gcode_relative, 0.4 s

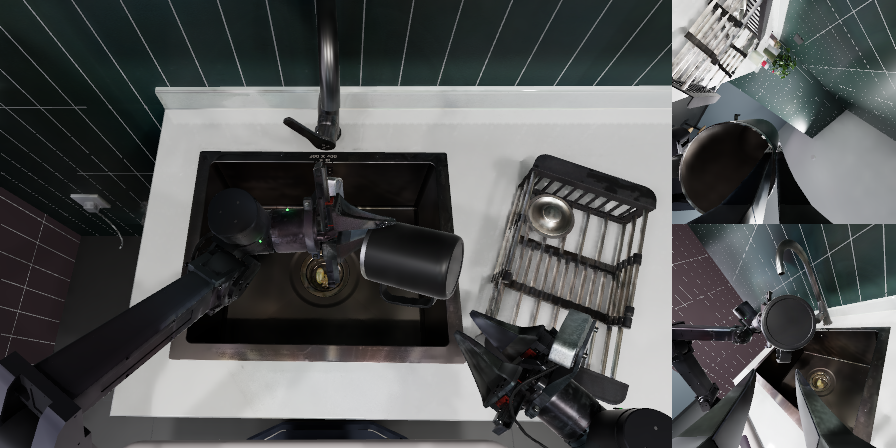R 228 -195 220, 68 73 -5, 62 -61 -50, 44. L 358 -91 238, 4 -99 10, 65 10 75, 7. Camera 152 -36 758, 37 2 -93, 1 -100 -1

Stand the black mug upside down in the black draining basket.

T1 G91 G1 X-2.9 Y9.7 Z2.9 A1.5 B-1.3 C1.3 S44.2
T2 G91 G1 X-1.8 Y-0.7 Z9.7 A-2.2 B3.9 C1.6 S0.0
